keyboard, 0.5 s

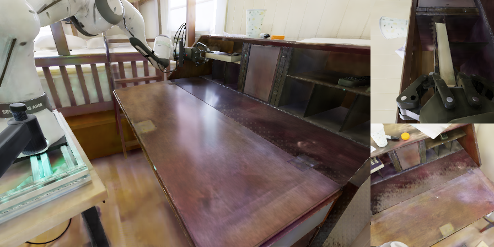R 152 143 1101, 97 1 -25, -1 100 -1, 32. Camera 296, 0 47 88, 100 0 0

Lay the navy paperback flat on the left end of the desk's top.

> a26 r19 s12 x31
